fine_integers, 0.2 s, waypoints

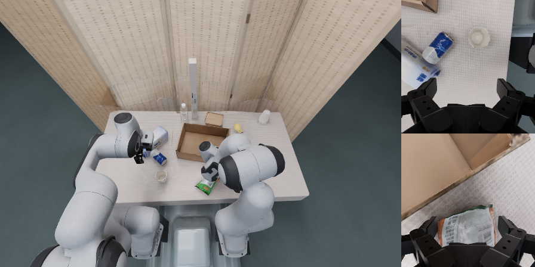R 345 -176 35, -4 -28 -96, -65 -72 24, 85. L 330 251 310, 0 2 -100, -100 -1 0, 85. Camera -103 -47 1197, 54 -2 -84, -1 -100 1
34473,-17598,3457,26819,-9990,801,8499,33023,25101,31025,-22246,22063,239,8492

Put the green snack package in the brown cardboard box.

34014,-18251,2478,27059,-10086,754,8500,33021,25102,31023,-22246,22063,240,8491
